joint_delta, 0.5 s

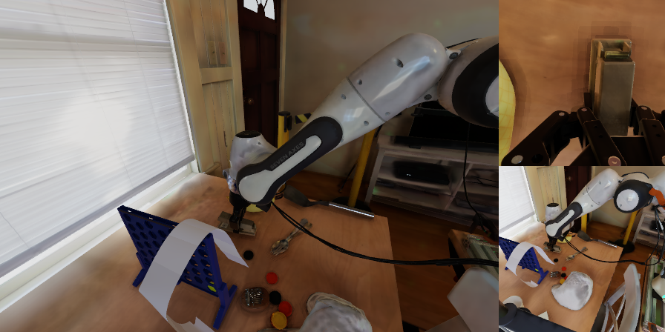R joints 1 52 -1 -83 5 144 -14, 756 7 27, 15 5 -99, -19 98 2, 37. Camera 471 432 532, 41 -78 -47, -89 -44 -5

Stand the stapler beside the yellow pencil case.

R512518487512495516514463
